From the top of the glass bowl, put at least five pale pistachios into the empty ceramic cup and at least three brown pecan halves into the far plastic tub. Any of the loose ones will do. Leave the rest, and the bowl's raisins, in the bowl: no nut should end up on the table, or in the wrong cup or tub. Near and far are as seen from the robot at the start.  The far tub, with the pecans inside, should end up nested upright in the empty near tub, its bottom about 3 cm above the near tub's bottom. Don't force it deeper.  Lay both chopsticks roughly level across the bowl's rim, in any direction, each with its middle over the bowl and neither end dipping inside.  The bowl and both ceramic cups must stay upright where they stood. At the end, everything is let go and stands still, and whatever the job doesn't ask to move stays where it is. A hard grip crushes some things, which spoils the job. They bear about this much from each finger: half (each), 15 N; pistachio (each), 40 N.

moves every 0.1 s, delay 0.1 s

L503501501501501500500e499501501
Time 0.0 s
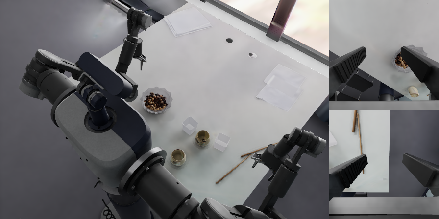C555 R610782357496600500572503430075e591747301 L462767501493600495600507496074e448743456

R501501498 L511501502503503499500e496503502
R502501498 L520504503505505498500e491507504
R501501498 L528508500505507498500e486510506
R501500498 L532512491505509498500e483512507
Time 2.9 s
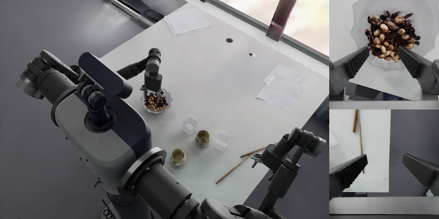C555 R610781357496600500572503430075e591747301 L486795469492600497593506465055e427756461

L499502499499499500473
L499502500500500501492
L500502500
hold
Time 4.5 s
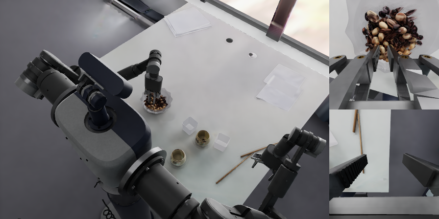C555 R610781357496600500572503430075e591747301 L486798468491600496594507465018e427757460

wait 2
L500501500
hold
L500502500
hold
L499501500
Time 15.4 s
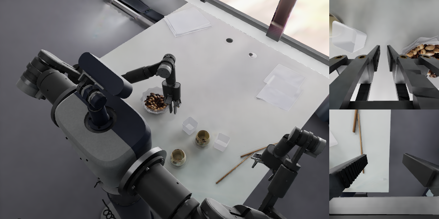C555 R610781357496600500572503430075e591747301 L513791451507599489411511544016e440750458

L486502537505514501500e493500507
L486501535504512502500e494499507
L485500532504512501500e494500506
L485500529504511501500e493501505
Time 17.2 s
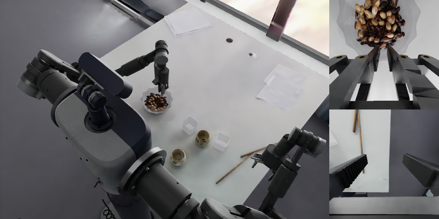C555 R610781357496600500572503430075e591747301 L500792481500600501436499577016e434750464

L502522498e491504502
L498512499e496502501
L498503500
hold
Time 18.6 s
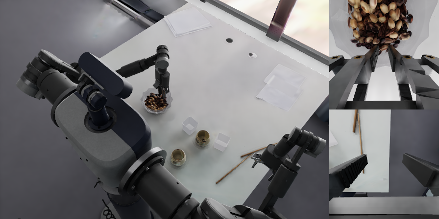C555 R610781357496600500572503430075e591747301 L500799480499600500436499577023e432751465

L500502500
L500502500
L500502500e496499504
L500503500e496499505
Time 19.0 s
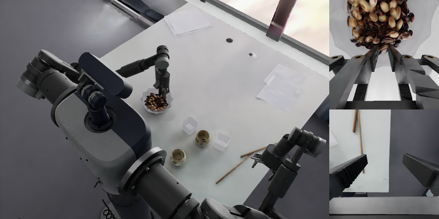C555 R610781357496600500572503430075e591747301 L500800480499600500436500577023e431751465

L499502502
L499501501
L500501500
L501501499
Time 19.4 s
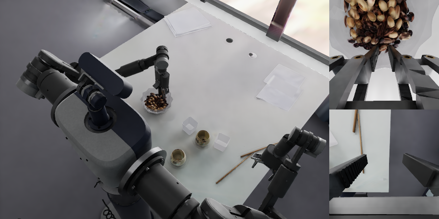C555 R610781357496600500572503430075e591747301 L500801481499600500436499577023e430751466

L500502499
hold
hold
L500501500
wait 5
L500499500
L500498500
hold
L500499500500500500489
L500499500500500500489
L500499500500500500492
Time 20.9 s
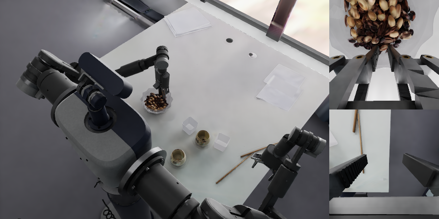C555 R610781357496600500572503430075e591747301 L500801481499600500436499577019e430751466

hold
L500494500
L500489501
L501481501500500500506
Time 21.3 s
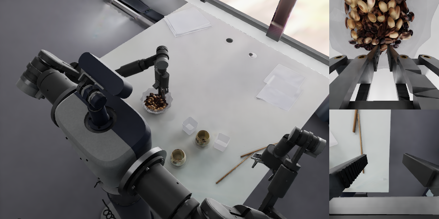C555 R610781357496600500572503430075e591747301 L499799480498600500437499577017e431751466

L501473500
L503476496
L505482491
L503491493
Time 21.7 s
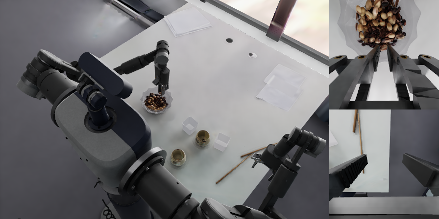C555 R610781357496600500572503430075e591747301 L499791479497600500436498577017e434748467

L502497498
hold
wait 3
L503501495e500501499
L511503480498499498500e503502495
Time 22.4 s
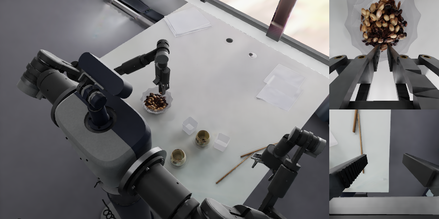C555 R610781357496600500572503430075e591747301 L500789478498600500436499577017e436748466

L521506460496498497500e507504489
L528507442494498496500e511504484
L529507425492498496500e513505480
L528505412490497497500e515504478
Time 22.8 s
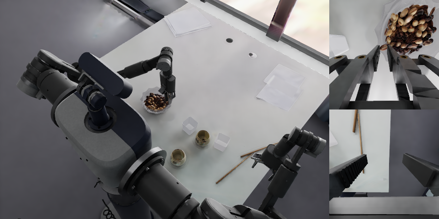C555 R610781357496600500572503430075e591747301 L510791459503600493433508574017e439749462

L524502404489497498500e516503476
L518499402488497499500e515503475
L512496403488497500500e514502475
L504493412489497501500e512502477
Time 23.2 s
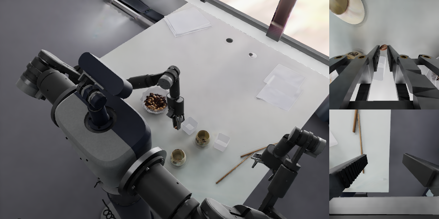C555 R610781357496600500572503430075e591747301 L520792413507596474427523565017e446750451

L499492425490498501500e510501480
L497493444493499502500e508500485
L498495467496500501500e506499490
L499498487e502500496
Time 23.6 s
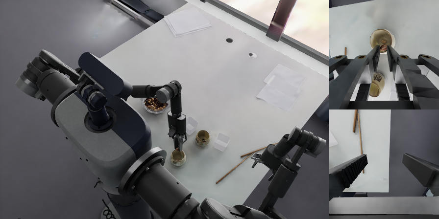C555 R610781357496600500572503430075e591747301 L520789390507593464425528560017e449751445

L499500497
hold
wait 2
L500504499
L501508498
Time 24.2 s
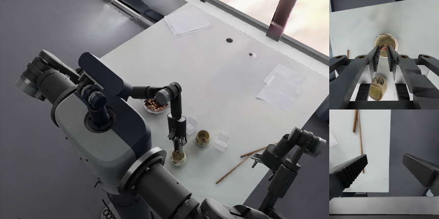C555 R610781357496600500572503430075e591747301 L520789388507593463425529560017e449751444

L501509497
L500508497
L500507498
L500506498
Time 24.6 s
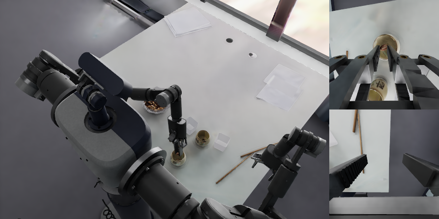C555 R610781357496600500572503430075e591747301 L520792386507593463425529559017e448752443

L500506498
L500505498
L500505499
L500504499
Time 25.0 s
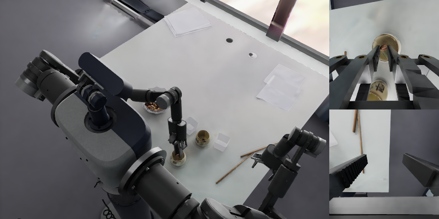C555 R610781357496600500572503430075e591747301 L520794386507593463425529559017e448752443

L500504499
L500504499
L500503499
L500502499
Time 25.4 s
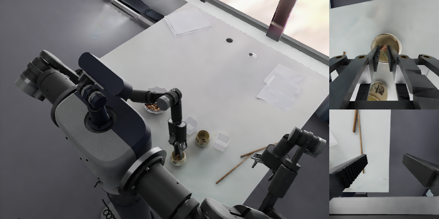C555 R610781357496600500572503430075e591747301 L520796385507593463425529559017e447753442

L500502499
L500503499
L500503499
L500502499
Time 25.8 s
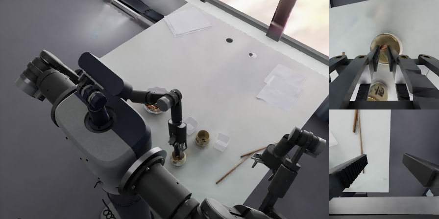C555 R610781357496600500572503430075e591747301 L520797385507593463425529559017e447753442

L500502499
L500502499
L500502499
L500503499e500502494
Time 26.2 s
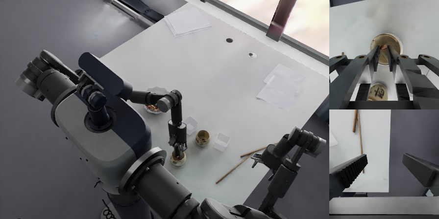C555 R610781357496600500572503430075e591747301 L520797384507593463425529559017e447754442

L500503499e500502493
L500502498
hold
hold
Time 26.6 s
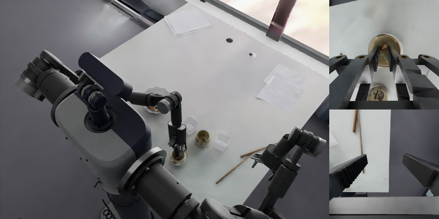C555 R610781357496600500572503430075e591747301 L520799384506593463426529560017e446754441

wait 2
L500499501500500501514
L499498501500499501506
L499493503
L499490504
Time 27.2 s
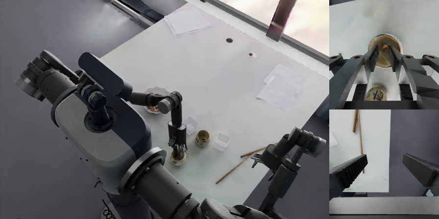C555 R610781357496600500572503430075e591747301 L520799384506593464425528560024e447754440

L500485506
L499481508
L499477510
L499474511
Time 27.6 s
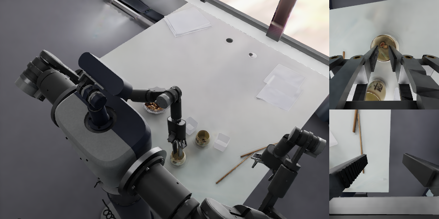C555 R610781357496600500572503430075e591747301 L519791388505593464425528560024e448752442

L500478511
L499483511e505489516
L499491507e503492514
L501498505
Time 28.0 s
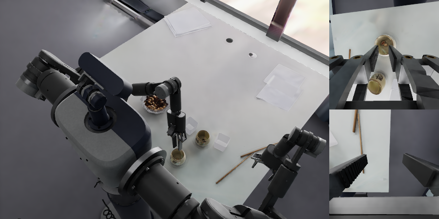C555 R610781357496600500572503430075e591747301 L519784391506593463425528559024e450749446

hold
hold
L500502510501496501500e498500502
L502507536504486504500e494502507
L502512567507473508500e488504513
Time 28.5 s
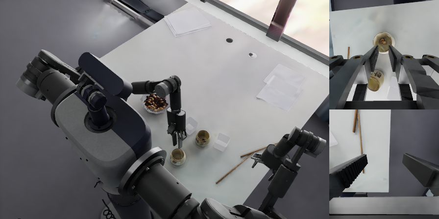C555 R610781357496600500572503430075e591747301 L519784395507594465421526556024e450749448

L496515593509462510500e482505519
L485515609510455511500e477506522
L473513616511451512500e476505523
L463509609511452511500e476504522
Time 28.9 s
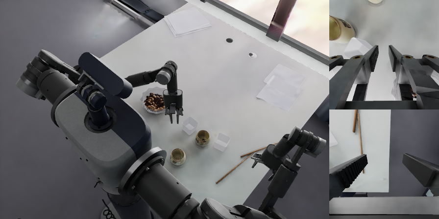C555 R610781357496600500572503430075e591747301 L515790436507598484400507501024e442751455

L458504594510457509500e478503519
L462501571507467507500e482502514
L476500541504481504500e489501509
L491500516502493501500e495501504
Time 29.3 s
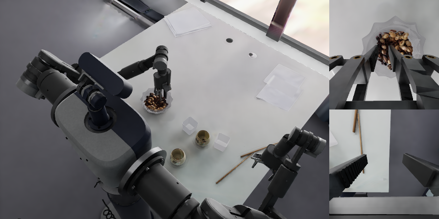C555 R610781357496600500572503430075e591747301 L500791471500600499415499447024e435752462

L498500503
hold
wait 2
L499507501500499500500e496502500
L498520501499497500500e489506500
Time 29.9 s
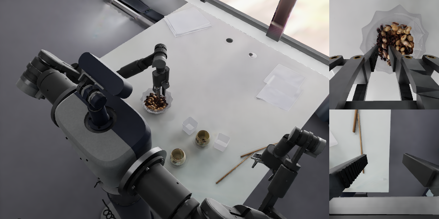C555 R610781357496600500572503430075e591747301 L499791474500600501418501443024e433752463

L496523501e488507500
L495513501e494504500
L498503500
hold
